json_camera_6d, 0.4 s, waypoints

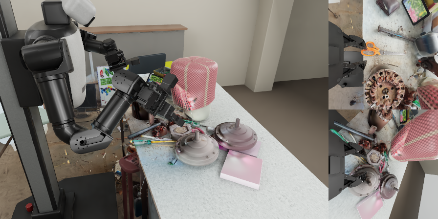R 54 58 1085, 44 42 79, 73 34 -59, 53. L -224 -84 1472, 21 82 53, 28 47 -84, 43. Camera 720, 2 -87 -49
{"right": {"position": [0.054, 0.058, 1.085], "rotation": [0.518, -0.840, 0.162, 0.735, 0.340, -0.587], "gripper": 0.053}, "left": {"position": [-0.224, -0.084, 1.472], "rotation": [0.936, -0.326, 0.129, 0.279, 0.468, -0.839], "gripper": 0.043}}

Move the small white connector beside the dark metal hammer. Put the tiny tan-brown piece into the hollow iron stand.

{"right": {"position": [0.061, 0.051, 1.110], "rotation": [0.522, -0.829, 0.200, 0.752, 0.337, -0.566], "gripper": 0.053}, "left": {"position": [-0.229, -0.066, 1.454], "rotation": [0.935, -0.295, 0.194, 0.318, 0.460, -0.829], "gripper": 0.041}}
